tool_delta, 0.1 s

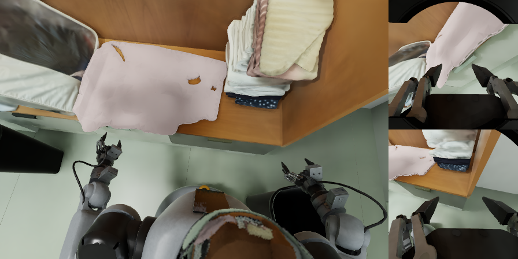R 406 814 127, -12 60 79, 99 1 14, 98. L -386 908 251, -5 44 89, 63 71 -32, 73. Camera 1280, 0 95 30, 100 0 0

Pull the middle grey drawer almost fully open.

L487520511511498513491
